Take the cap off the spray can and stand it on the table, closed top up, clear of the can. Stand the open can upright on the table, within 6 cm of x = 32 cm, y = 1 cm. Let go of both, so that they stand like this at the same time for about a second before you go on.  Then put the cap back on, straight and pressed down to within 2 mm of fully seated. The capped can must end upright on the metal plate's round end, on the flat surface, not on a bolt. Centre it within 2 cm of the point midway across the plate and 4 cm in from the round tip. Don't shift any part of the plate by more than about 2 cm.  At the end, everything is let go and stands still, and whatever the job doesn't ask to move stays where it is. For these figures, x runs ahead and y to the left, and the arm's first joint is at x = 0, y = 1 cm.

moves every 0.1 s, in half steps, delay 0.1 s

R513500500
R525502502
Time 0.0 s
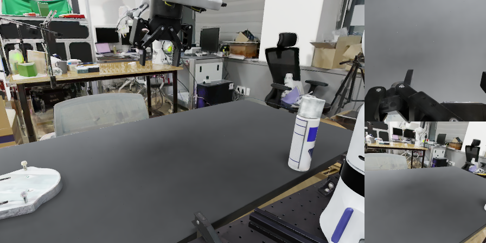C521 R487525402485598510415492449088e584423322

R564502506498500496500
R598502508498500496500
R645500509498500495500
R678496509497500493500
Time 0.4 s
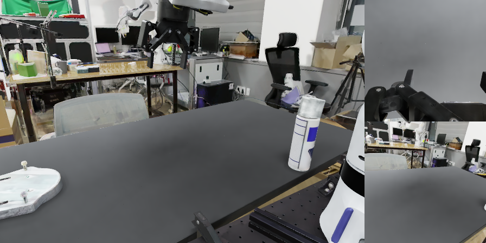C521 R496527404487599508414493450088e587423320

R698496506497500493500
R704494504498500492500
R705496501498500492500
R701498498498500490500
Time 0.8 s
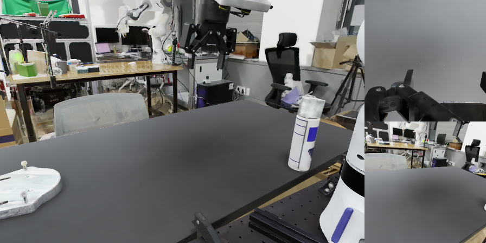C521 R524528407491599505413494451088e595426311

R700500499498500490500
R698500500498500492500
R696502501497500493500
R694502501497500493500
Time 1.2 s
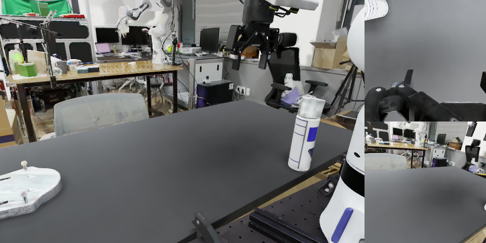C521 R549529409495600503412497453088e599430302

R683506500497498493500
R670510501497498493500
R645522500497498493500
R624532498
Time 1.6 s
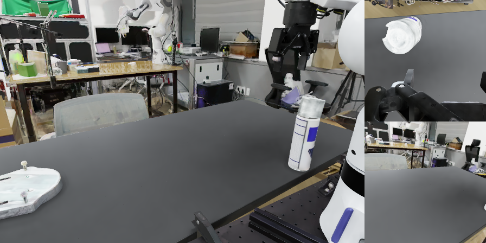C521 R575530411498600501411499454088e599432296

R593534497
R568532500
R541522503
R525514506
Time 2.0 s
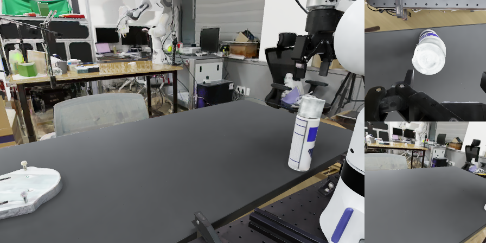C521 R588534410499600499411499454088e598432296

R516508506
R512504508
R513504505
R513504505
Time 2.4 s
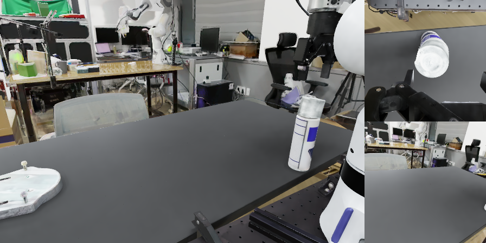C521 R590535410500600499412499453088e597432297

R511504504
R507502501
hold
hold
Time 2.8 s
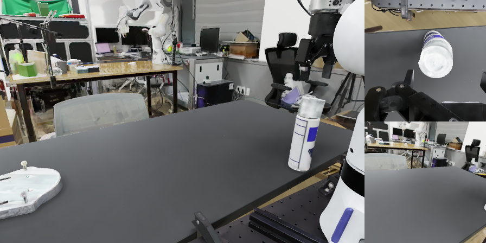C521 R591536411500600500412500453088e597432297

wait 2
R502506504498486505500
R504514505498472510500
R509528509494446520500
R508540514490424527500
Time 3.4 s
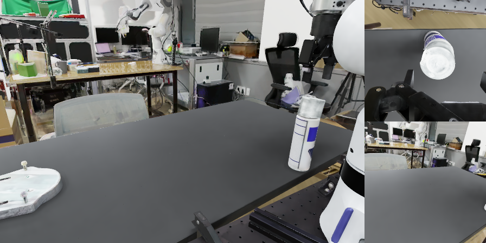C521 R592537411498600500416498445088e598431298

R503544516488420527500
R501540522489424525500
R495542522492450517500
R489546520493472510500
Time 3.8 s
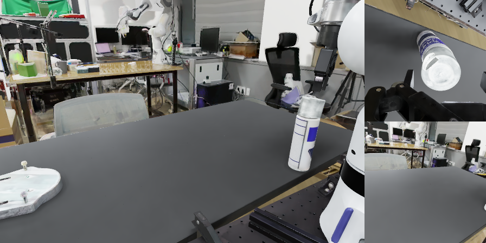C521 R594545411486599492446486417088e603429307

R484552514495488504500
R480558509497494503500
R478552506
R477546502
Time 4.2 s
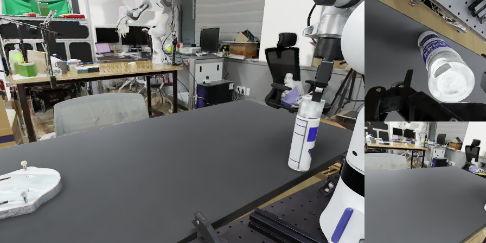C521 R594553412486599491451485414088e603427315

R481528502497502503460
R482514504497502503460
R483504506498502505460
R483500506498502505460
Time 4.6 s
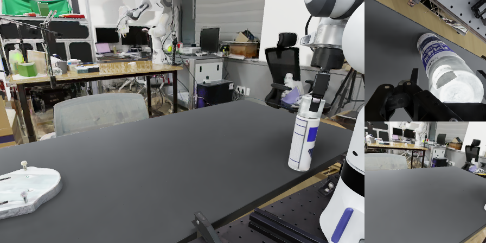C521 R594557411486599490451484414067e602426319

R483498506500502504460
R484498507500502504460
R487486506499500503460
R490476502499500503460
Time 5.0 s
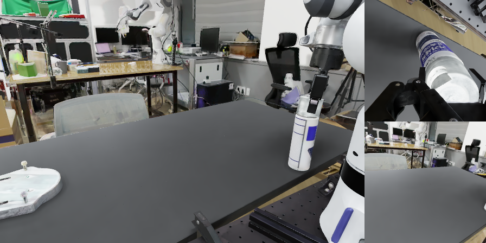C521 R592557412485598490451484414059e603426319

R495446498
R496418495
R497410493
R498414490
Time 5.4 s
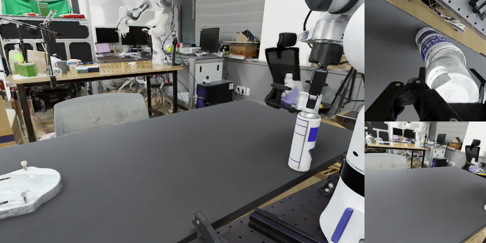C521 R591551413484598490453483413059e604427316

R502440486
R506462484
R507478486497504497490
R509484485496504495490
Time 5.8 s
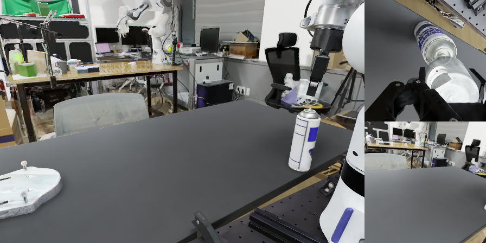C521 R590545413483598491453484413059e605428311

R509486487496504495490
R508488490498504496490
R508490494
R505494498
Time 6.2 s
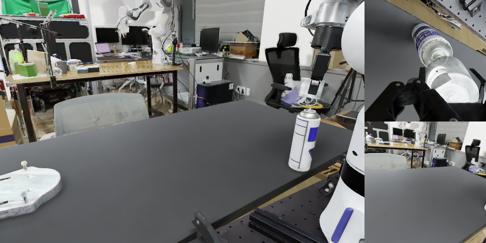C521 R591543411483598490451483414059e605429309

R504498498
hold
hold
hold
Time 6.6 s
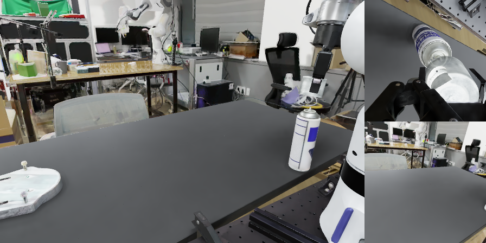C521 R592543411484598490451483414059e605429308

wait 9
R488500512
R476500520
R444502545
R413506570
R403514582
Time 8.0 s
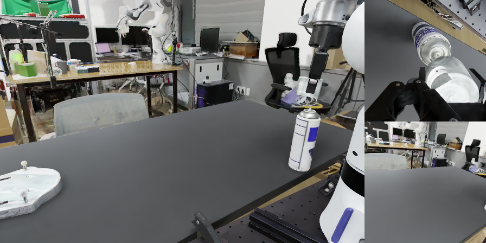C521 R588543412484598490452484414059e605428310

R407522584
R418536581498512495490
R426546578498522492490
R417574584501536488490
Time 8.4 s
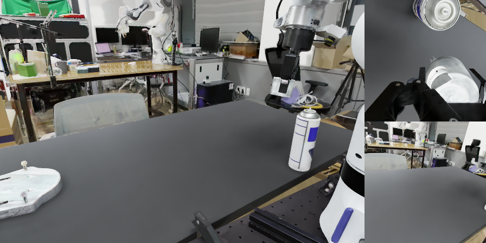C521 R572546422485598491449485415059e599424326

R405598592504546485490
R397622598502554481490
R394638601503558479490
R401644600503556479490
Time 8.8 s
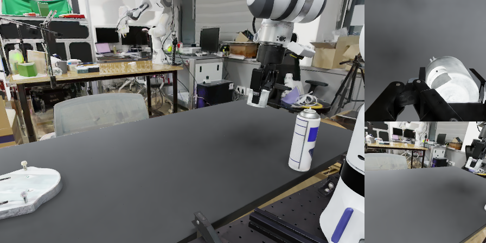C521 R557560433490599497429490430059e585424343

R411644598503554479490
R436626582503544483490
R456606568502534486490
R472600555503522492490
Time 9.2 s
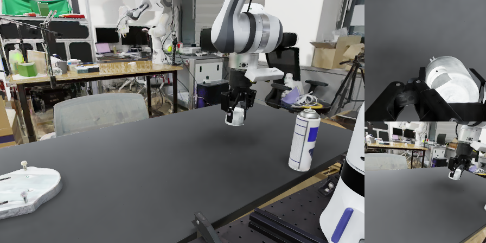C521 R545578441499600499415498447059e567430362

R480600547503514497490
R486596537502508499490
R494590529
R502574528
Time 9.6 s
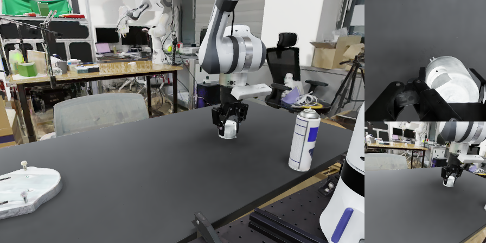C521 R542591444501600499412500452059e557437372

R505556524
R505536524
R503520521
R500508520503500503530
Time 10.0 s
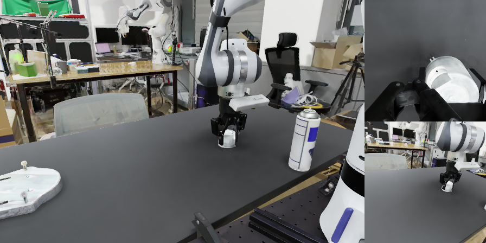C521 R543597445502600499412501453059e554441377

R501504517503500503530
R501504517503500503530
R502506514503500503523
R503506512502500504514
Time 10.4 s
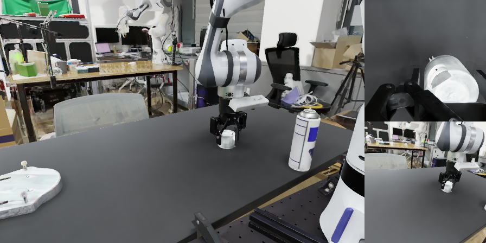C521 R542597446501600500412501453083e554442378

R504506509501500502506
R502504505
hold
hold
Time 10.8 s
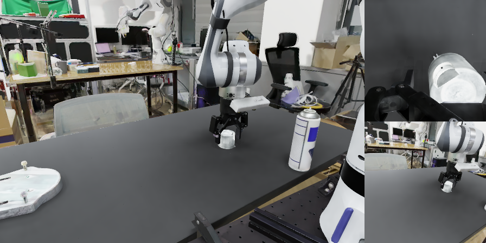C521 R543598447500600500412500453088e554442379

hold
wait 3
R499484498
R499468498
R497426499
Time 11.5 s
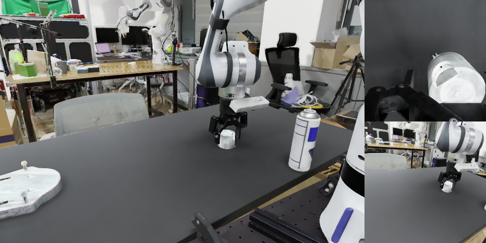C521 R543598448500600500412500453088e555441378

R497384497
R506344480
R516320462
R553320428
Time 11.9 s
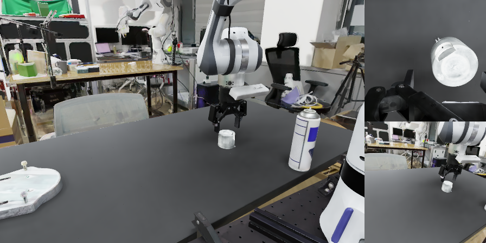C521 R542586451501600502413502452088e558437372

R583332398494502501500
R610346375495502502500
R618354363495504502500
R622362358495504504500
